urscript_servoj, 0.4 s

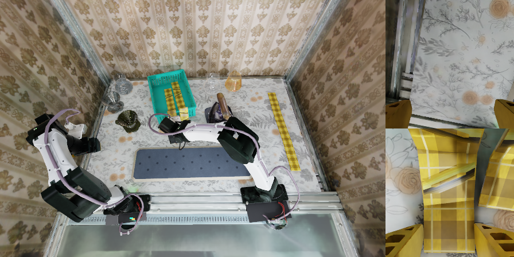R joints 54 125 87 -30 19 38, 321 70 13, 47 11 -88, 23 -97 0, 44. L joints 35 76 68 -72 6 28, 203 444 157, 19 3 -98, 18 -98 1, 70. Camera -124 1 852, 50 -1 -87, -7 -100 -3
servoj([0.9351, 2.1770, 1.5252, -0.5247, 0.3307, 0.6666]) # right
rq_move(135) # right
servoj([0.6160, 1.3179, 1.1900, -1.2639, 0.0983, 0.4860]) # left
rq_move(64) # left

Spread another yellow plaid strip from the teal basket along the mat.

servoj([0.9381, 2.1574, 1.5147, -0.5166, 0.3454, 0.6635]) # right
rq_move(143) # right
rq_move(61) # left
